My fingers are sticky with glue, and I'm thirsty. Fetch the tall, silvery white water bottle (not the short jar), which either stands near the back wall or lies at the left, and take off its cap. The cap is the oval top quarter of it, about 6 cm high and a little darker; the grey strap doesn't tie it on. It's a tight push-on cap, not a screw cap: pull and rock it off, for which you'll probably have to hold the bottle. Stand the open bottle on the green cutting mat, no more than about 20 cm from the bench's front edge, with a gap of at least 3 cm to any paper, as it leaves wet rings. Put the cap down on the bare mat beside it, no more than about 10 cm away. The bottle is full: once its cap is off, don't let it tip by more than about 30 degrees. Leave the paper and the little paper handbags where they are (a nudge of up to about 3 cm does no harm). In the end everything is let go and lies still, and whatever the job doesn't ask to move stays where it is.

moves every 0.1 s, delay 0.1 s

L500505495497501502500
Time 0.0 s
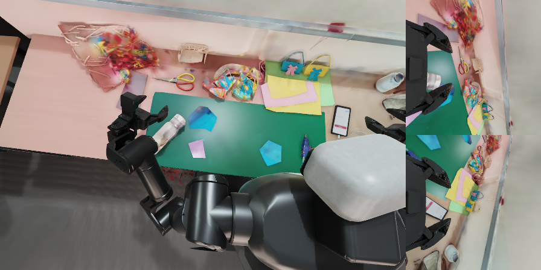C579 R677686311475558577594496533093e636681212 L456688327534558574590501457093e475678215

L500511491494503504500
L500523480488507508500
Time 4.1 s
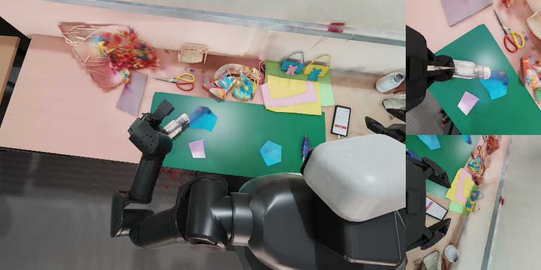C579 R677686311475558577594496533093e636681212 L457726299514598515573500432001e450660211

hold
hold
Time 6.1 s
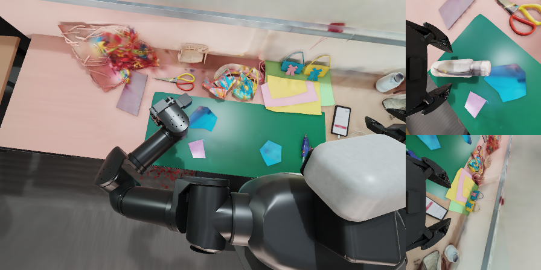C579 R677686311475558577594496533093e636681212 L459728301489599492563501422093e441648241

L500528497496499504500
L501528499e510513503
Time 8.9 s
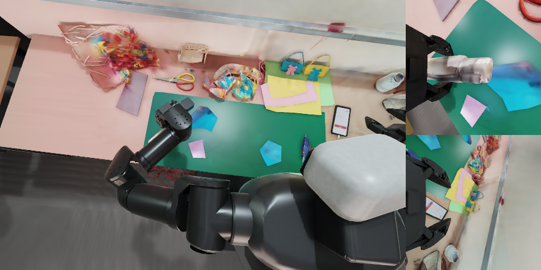C579 R677686311475558577594496533093e636681212 L460736299489599490564499423069e444652240

L502473502508500492490
L501481501506500494490
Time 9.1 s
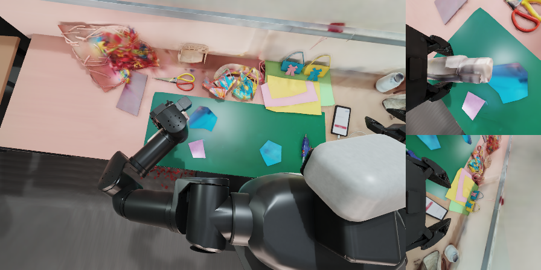C579 R677686311475558577594496533093e636681212 L461731299495600495564499423069e441650235

L500487501504500496490
L501494501
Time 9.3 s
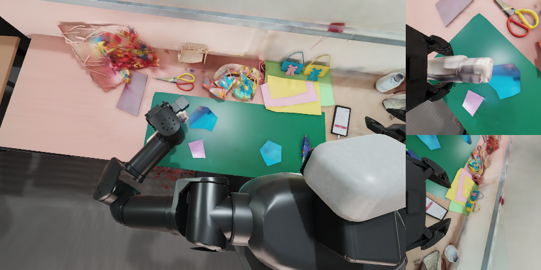C579 R677686311475558577594496533093e636681212 L461728299499600499564500423069e440650231

L500497502
L501498501
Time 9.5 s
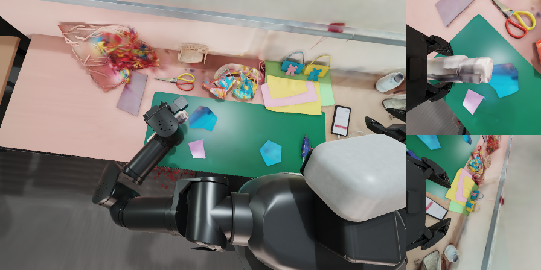C579 R677686311475558577594496533093e636681212 L461727299500600500564500423069e440650230

L501498501
L501498502
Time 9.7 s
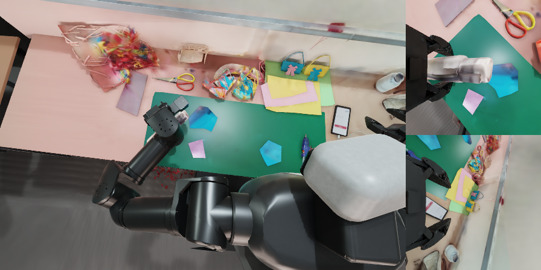C579 R677686311475558577594496533093e636681212 L461727299500600500564500423069e440650230

L500499502
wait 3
R494500499500498500489 L507496499501501497490
R488500497500496501489 L513493498502503495490
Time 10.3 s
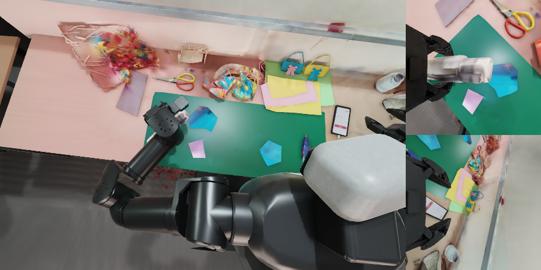C579 R677686310475558577594496533092e636681211 L461726300501600500563500423069e440650229

R474501495501491501491e505497480 L529486494503506488490
R464502493501488501500e506495473 L541480491504509482490
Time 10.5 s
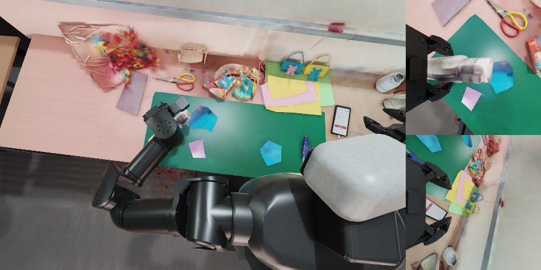C579 R673686310471557577593497537084e636681210 L466724299506600502561497421069e441650226

R455504487499484501500 L550472490507511478490
R448503487500482502500 L555469489508512476490
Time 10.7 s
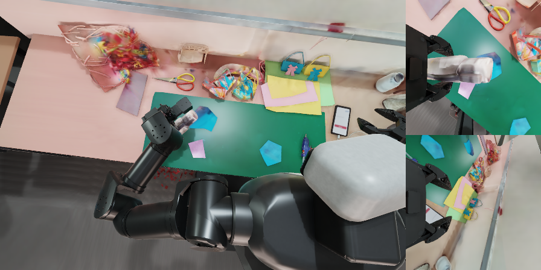C579 R665686308463557574589497546082e637680205 L476720297521598504553492416069e443653220

R445503487501481503500 L557469488507512475490
R444503487501481503500e507492476 L557469488507512475490e518513474
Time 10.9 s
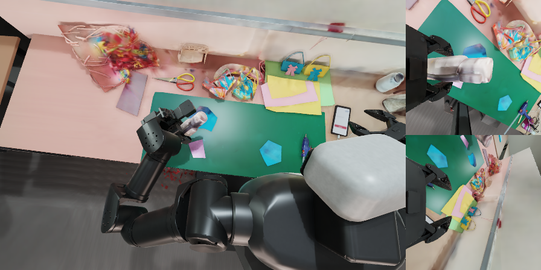C579 R654687305453556568581498558082e636680201 L488713295539592505542487410069e446656213

R445503487500481502500e514489474 L559475488508512474490e518512478
R445505484499481501500 L559480488508513474490
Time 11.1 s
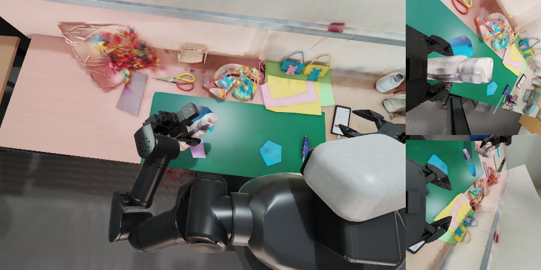C579 R643687303442553562573499568082e637679197 L501707292557582505530485406069e451659208

R444504486500481502500 L561490486506514473490
R444503486501480503500e513492490 L564495486506514472490
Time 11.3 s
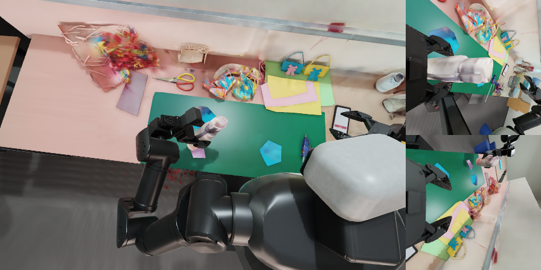C579 R632688300434553553563500578082e639677194 L513703289572569503517486402069e456663204

R444502487501480503500e520490491 L566499485506514471490
R445504485500481502500 L567500486506514471490e522518508
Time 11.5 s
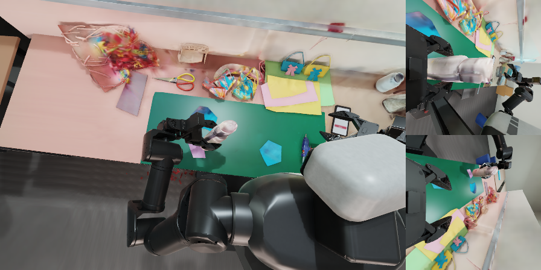C579 R620688298426551544551500586082e641676193 L527702286585553498504489401069e461667203

R443503485500481502500 L560508487505512476490e519516513
R444502486501480503500e520495509 L551515487504511481490
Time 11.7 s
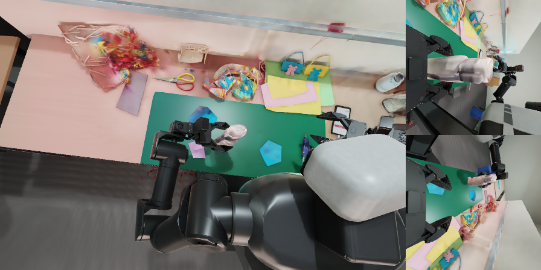C579 R609689294420550534539501592082e644675193 L540702284593536491492495400069e466671205

R445501487501480503500e523494514 L540523490502507487490
R446504485500480502500 L530529494500503493490
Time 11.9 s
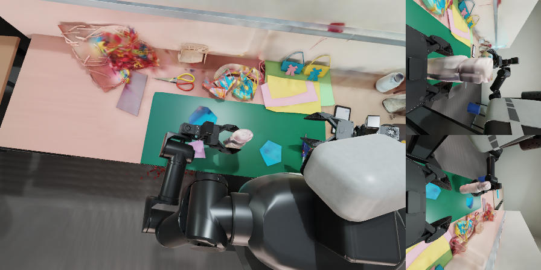C579 R597689292415548522526501597082e647674195 L549706281596525485485500401068e471674207

R444502486501480502500 L519528496499501497490
R445503487501481502500 L513524498e504504509
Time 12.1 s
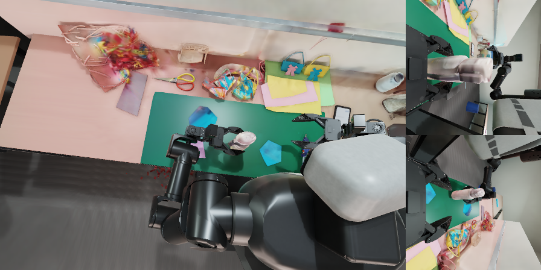C579 R586689289412546510512501599082e650675200 L554712280596522484483500401068e474677209

R452502488501483502500e508501530 L506515499e498501508
R458501490500485502500e508500530 L502508498
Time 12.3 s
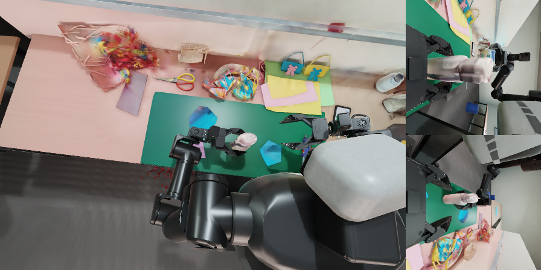C579 R575690286411545499499500600082e650676205 L556716280596521484484500401068e475677211

R473502493500489501500 L501503500
R481501495501493501500
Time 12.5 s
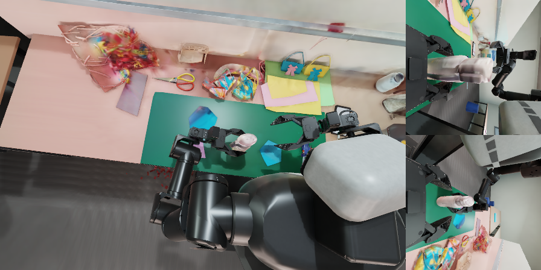C579 R568690284411544491489500599082e651676211 L556717280596521484483500401069e475677212

R491501498
R497500500e504498503
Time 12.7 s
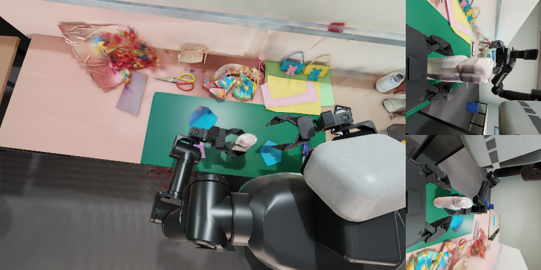C579 R565690283411543487485499599082e651676213 L556717280596521484483500401069e475677212

Re505498502
hold
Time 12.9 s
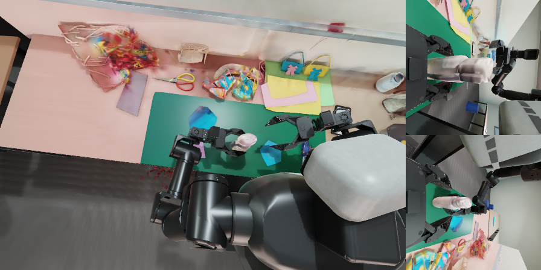C579 R565690284411543487485499599082e652676214 L556717280596521484483500401069e475677212

hold
hold
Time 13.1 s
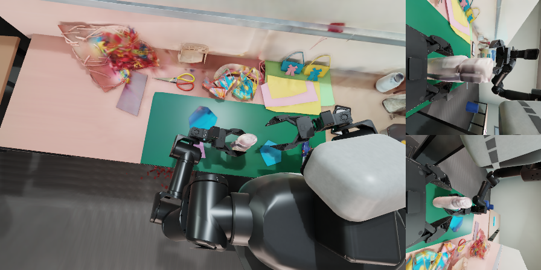C579 R565690284411543487485499599082e652676214 L556717280596521484483500401069e475678212

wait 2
R496502499 L500502500
R492504498 L500503500
R482508497499501500500 L500505500
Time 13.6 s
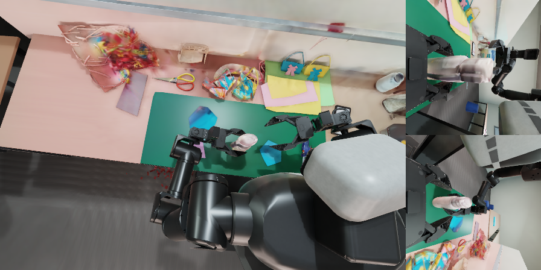C579 R564690283411543487485499599082e652676214 L556717280596521484483500401069e475678212

R474511496 L499506500
R466511494500501501500 L498507499
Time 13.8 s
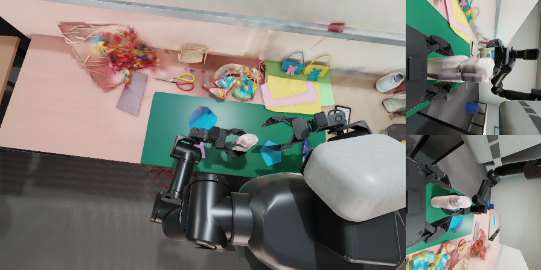C579 R560692283411544488486499599082e650677214 L557717280597520483483501401069e476678212

R462511494 L498508499
R465508493499500500490 L498507500
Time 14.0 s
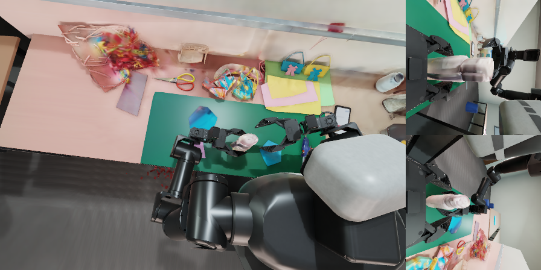C579 R553695282411543489487498599082e647678214 L557717280597520484483501401069e476678212

R470505494499500500490 L498507499
R479502497500500500484 L498507499e494498502
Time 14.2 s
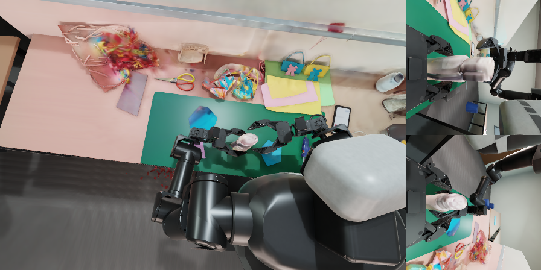C579 R546697281411543489487499599077e644679214 L557718280597519484483501401069e476678212

R486501497500499500489 L498507499e494498502
R494500500500500500493 L497507498
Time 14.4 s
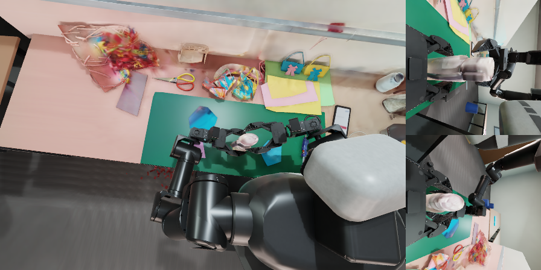C579 R542697280411543489487499599068e642680215 L557718280597519484483501401069e475678213

L497507499
L497507499
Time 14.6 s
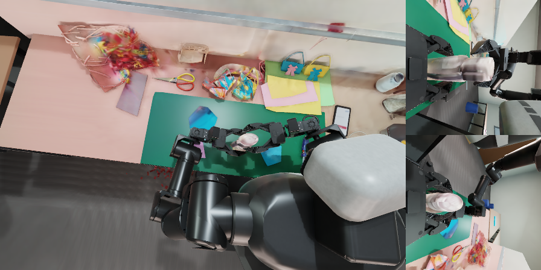C579 R541697280411543488487499599064e641680215 L557718280597519484483501401069e475678213

L497507499
L497507499
L497507498
L497507498
L497506499
L497506499
L497507499
L497507499
L497506499
L497507498
R500500500500500500460 L497507499
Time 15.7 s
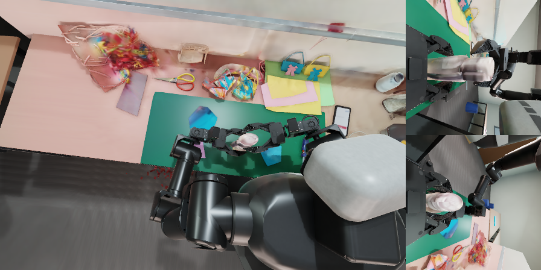C579 R541697280411543489487500599064e641680215 L557718280597519484483501401069e475678213

R500500500500500500460 L497506499
R500500500501500500460 L497506498
